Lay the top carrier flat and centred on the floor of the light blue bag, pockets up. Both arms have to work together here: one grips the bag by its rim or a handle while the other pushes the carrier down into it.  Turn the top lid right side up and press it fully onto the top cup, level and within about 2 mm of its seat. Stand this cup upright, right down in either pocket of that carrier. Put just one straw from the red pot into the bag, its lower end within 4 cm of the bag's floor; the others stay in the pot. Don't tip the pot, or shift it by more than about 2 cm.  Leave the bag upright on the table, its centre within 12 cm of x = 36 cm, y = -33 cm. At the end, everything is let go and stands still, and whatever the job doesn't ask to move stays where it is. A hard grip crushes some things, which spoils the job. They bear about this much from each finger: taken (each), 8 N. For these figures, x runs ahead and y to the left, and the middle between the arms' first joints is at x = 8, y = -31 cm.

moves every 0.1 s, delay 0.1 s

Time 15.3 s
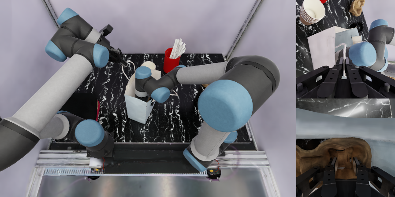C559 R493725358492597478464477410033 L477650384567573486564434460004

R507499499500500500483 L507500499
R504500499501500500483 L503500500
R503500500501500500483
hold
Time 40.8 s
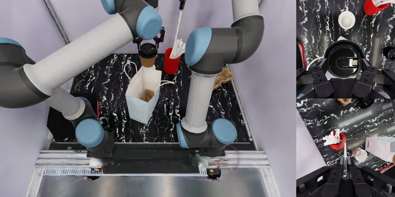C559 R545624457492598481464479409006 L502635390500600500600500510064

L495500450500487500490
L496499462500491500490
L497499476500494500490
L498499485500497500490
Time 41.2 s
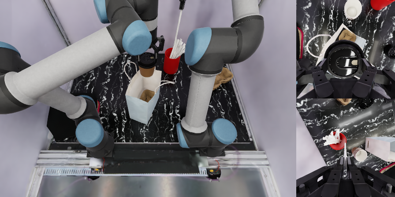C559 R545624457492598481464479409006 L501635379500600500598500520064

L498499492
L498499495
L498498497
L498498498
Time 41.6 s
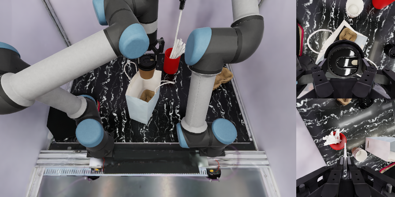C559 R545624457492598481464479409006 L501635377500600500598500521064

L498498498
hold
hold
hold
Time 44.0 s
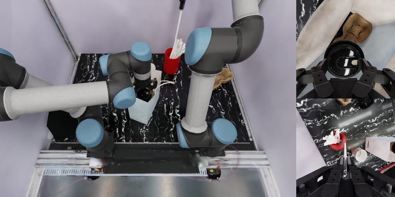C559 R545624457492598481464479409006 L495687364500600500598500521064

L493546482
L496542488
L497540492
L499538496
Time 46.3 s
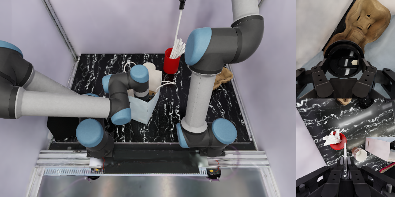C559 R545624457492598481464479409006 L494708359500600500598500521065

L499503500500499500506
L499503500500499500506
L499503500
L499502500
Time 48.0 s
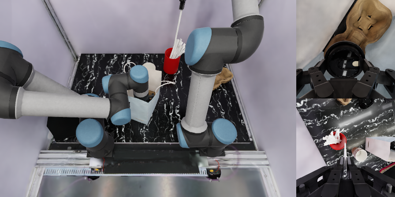C559 R545624457492598481464479409006 L493708359500600500597500523071

L506453513500501500469
L510443522500501499469
L511432525500501499469
L511423526
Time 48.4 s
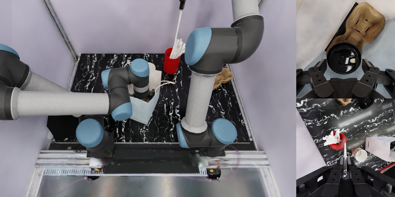C559 R545624457492598481464479409006 L494698362499600500598501522062

L509410522500500499478
L507399517500500499493
L506391513
L504385511
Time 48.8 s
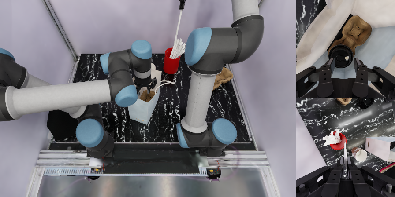C559 R545624457492598481464479409006 L496677367499600499598501522040

L502384510
L500384510
R498496498 L487397514
R496493496 L474410519
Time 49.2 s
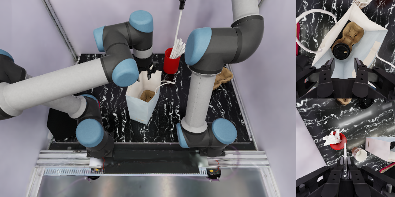C559 R545624457492598481464479409006 L496650370499600499598501522040

R489482489 L451434527
R483473483 L432454535
R474466470 L418470540
R466462459 L409480542
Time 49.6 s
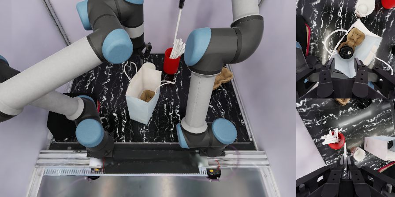C559 R543619454492598481464479409006 L484636377499600499598501522040

R459470443498500501494 L411485540
R453478429497500502514 L416488537
R449487418495501502500 L428490532
R447494412495501503500 L438491527
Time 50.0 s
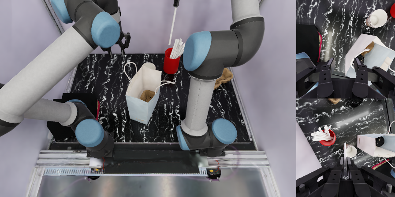C559 R533612440491598480464478409005 L463633387499600499598501522040

R448498411494501503500 L454493521
R449500412494501503494 L466494515
R454501419495501503486 L479495510
R458501426495501502486 L488495506
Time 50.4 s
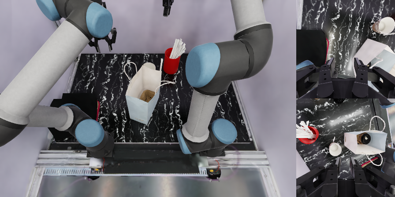C559 R519611417488596475464472411015 L452633392499600498598501522040

R465502438496501502486 L495496504
R470502448497501502500 L498496503
R478502461 L500496502
R483501471 L500496502
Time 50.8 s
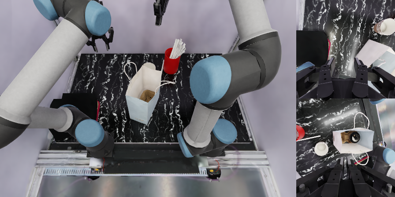C559 R512611404487595472464469412006 L451633392499600498598501522040

R489501482 L501496501
R493501489 L501497501
R496501494 L501498501
R498501497
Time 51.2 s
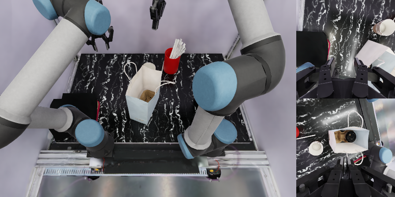C559 R509611400486595472464469412006 L451632392500600499598500522040

R499501499
hold
hold
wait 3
R501503501501497499539
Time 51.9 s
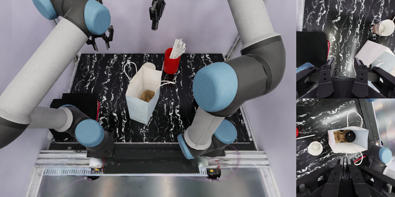C559 R509611400486595472464469412006 L451631393500600500598500522040

R502506502502494499539
R506515504505485498539
R510523506508477498539
R515534509513466497528
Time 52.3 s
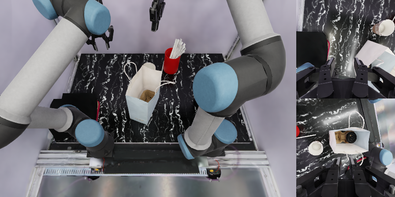C559 R510614400489596473470471409032 L451631393500600500598500522040

R519543511517457496513
R522551514520449495500
R524556515522444494500
R525558516523441494500
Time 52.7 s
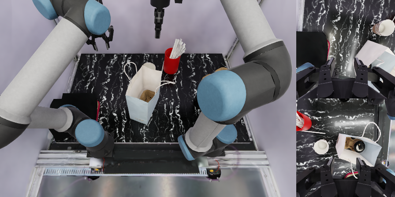C559 R514624403500599485504486401045 L451632393500600500598500522040

R526560516523439493500
R526560516524438493500
R526561516524438493500
R526561516524438493500
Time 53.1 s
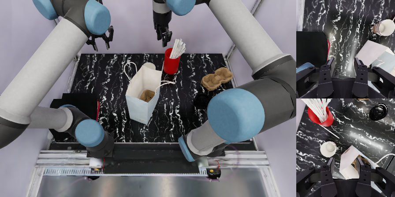C559 R520639407506600507552503415045 L451632393500600499598500522040

R525561516524438493500
R525560516524439493500
R525560516524439493500
R525560516525439493500
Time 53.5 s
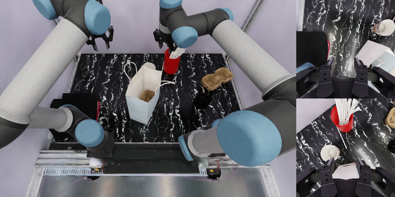C559 R526654411501596529588513454045 L451632393500600499598500522040

R525560516525439493500
R525560516525439493500
R524560515525439493500
R519563514523444494500
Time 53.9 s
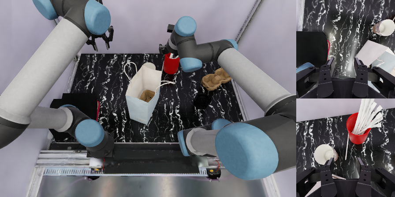C559 R531668415486588545599513506045 L451632393500600499598500522040

R515566514521449494500
R507570513517459496500
R500574512514467496500
R492579511510477497500
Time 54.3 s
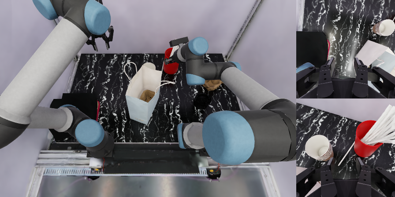C559 R534684419470581550589504546045 L451632393500600499598500522040

R485584510507484498500
R481584509504490499500
R478582508502494499500
R479573507
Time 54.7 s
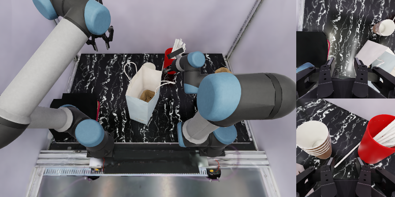C559 R531704421465579550582500557045 L451632393500600499598500522040

R481564505
R485550504
R489538503
R493525502
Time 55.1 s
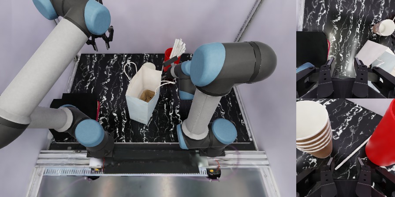C559 R526718423464579550581500559045 L451632393500600499598500522040

R496515501
R498509501
R500505501
R500503501
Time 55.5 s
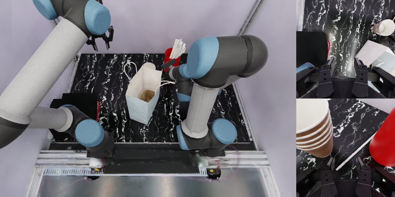C559 R525721423464579550581500559045 L451632393500600499598500522040

R501502501
hold
hold
hold
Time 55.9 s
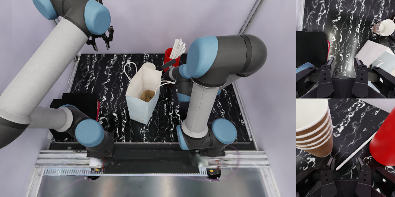C559 R525722423464579550581500559045 L451632393500600499598500522040

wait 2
R499503503
R498507506
R495516512
R492524517
R491527518
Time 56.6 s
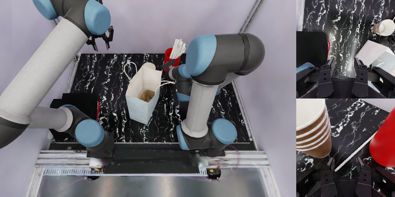C559 R525724425464579550581500559045 L451632393500600499598500522040

R491529517
R494527512
R498524508500501501500
R509517504500504501500
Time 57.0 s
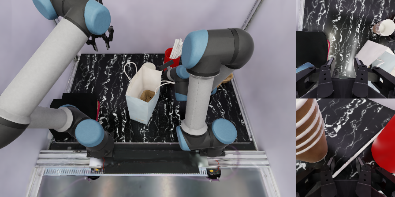C559 R523731429464579550581500558045 L451632393500600499598500522040

R519511501500507501500
R527506500500510500500
R533503499500511500500
R537503501499513500500
